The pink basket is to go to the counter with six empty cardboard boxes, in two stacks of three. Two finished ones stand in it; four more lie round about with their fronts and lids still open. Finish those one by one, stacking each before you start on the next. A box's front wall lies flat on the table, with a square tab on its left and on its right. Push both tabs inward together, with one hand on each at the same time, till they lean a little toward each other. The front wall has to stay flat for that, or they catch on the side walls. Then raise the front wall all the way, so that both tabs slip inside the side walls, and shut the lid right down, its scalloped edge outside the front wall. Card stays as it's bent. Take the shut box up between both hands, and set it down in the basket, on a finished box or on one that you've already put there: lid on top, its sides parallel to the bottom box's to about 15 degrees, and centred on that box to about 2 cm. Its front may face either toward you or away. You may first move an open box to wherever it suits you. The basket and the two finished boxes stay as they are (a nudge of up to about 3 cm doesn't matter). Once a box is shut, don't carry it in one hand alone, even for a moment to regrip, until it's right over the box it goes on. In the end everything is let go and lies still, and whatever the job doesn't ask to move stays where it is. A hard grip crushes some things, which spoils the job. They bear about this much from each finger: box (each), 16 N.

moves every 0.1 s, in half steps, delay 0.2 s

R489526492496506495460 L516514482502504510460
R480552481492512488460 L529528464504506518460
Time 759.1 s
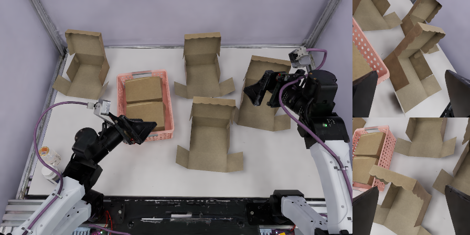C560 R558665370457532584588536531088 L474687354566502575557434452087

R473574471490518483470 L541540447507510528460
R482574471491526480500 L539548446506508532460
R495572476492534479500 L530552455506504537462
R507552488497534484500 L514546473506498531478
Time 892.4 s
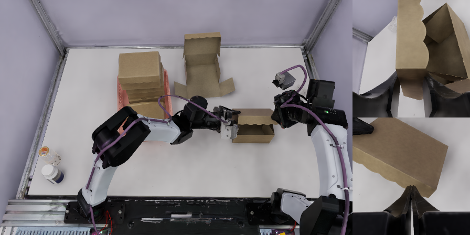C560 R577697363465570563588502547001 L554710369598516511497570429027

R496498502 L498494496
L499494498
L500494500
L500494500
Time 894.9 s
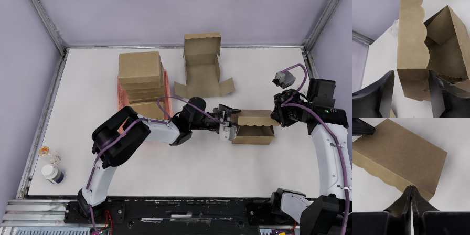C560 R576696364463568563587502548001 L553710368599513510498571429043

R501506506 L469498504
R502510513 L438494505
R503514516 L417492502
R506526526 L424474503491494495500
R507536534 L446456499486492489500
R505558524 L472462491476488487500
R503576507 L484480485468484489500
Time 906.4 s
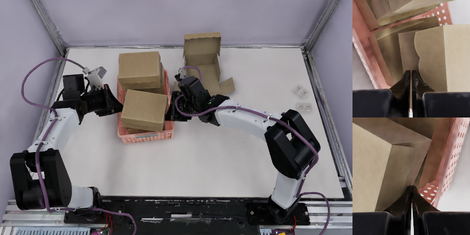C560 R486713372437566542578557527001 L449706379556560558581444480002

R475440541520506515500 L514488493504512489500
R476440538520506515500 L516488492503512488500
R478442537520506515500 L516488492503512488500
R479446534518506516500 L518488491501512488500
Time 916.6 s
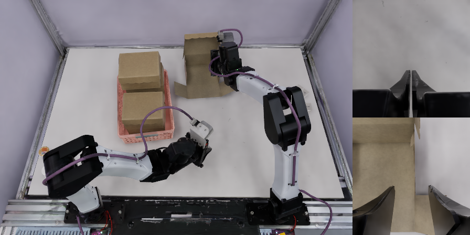C560 R541716433493553584600499508045 L526717344570539560569482430002

R496494502
R497492504
R497492504
R497492504
R497492504
R497492504
R497492504
R497494504
R497494504
R500498509
R502504514
R504516527
R506528535
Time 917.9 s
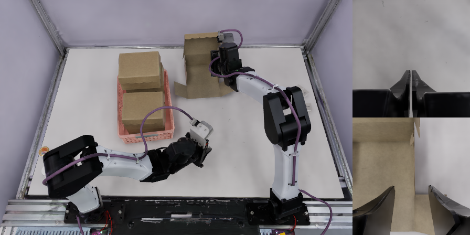C560 R541716433493554584600499508045 L526717344570539560569482430002

R505536544
R503532549
R498526552
R494522554505500502500
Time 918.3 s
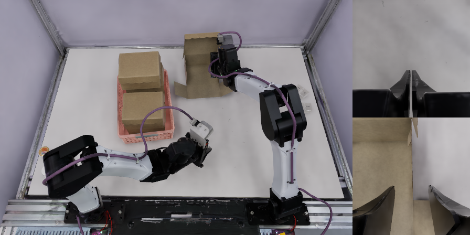C560 R542723436494555583600499507045 L526717344570539560569482430002

R495510540505498502460
R498498528505498502460
R501488517505498502472
R501482515505498502500
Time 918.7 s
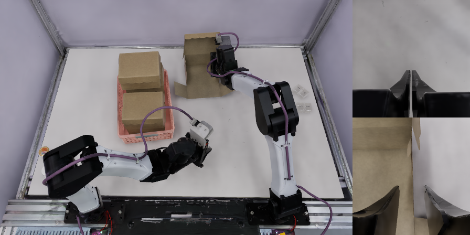C560 R541729442494555583600500507003 L526717344570539560569482430002

R502484514
R502484514
R502484513
R505472506
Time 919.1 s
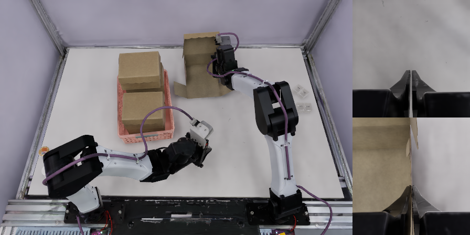C560 R541729442494555583600500507002 L526717344570539560569482430002

R508460498
R535444472502494499500
R563426450501492497500
R579424429502492499500
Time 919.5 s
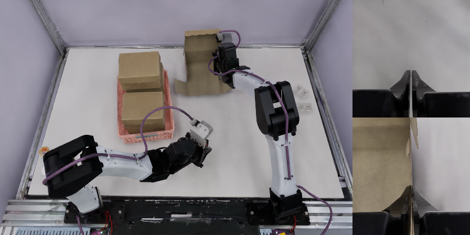C560 R542726444493553584600500508002 L526717344570539560569482430002

R582428426502492499500
R567450426502490499500
R554480423500488500500
R549500417497488499500
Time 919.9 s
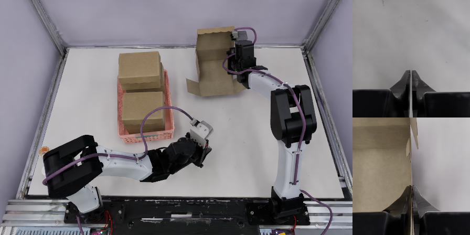C560 R555717437493552585600500508002 L526717344570539560569482430002

R549500417500488500500
R548492420502490499500
R546484420506490499500
R545486421506490499500
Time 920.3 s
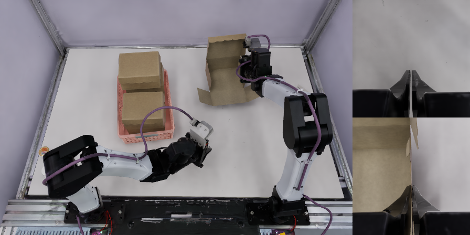C560 R565718425491555583599499512002 L526717344570539560569482430002

R540494417504490500500
R537500414503490501500
R531506412503490501500
R526508406503490501500
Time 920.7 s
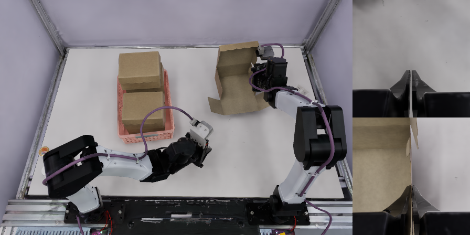C560 R574717415489554584599499513002 L526717344570539560569482430002

R521510404503492501500
R519512405501492502500
R512514404501492502500
R507516402501492502500
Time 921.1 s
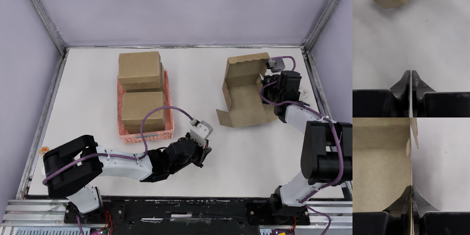C560 R581718402488553584599499515002 L526717344570539560569482430002

R500520402499494503500
R493516428499494503500
R490528445497494504500
R488544455495494504500
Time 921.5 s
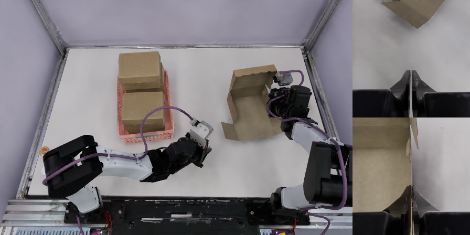C560 R584718389487552585599499515002 L526717344570539560569482430002

R488558451493496503500
R489552454495496503500
R489538463
R491528471
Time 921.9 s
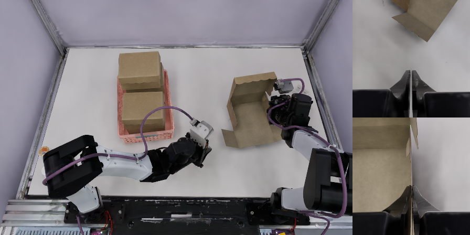C560 R584722384486552584599500516002 L526717344570539560569482430002

R492524473
R491524471
R491526471
R490528469
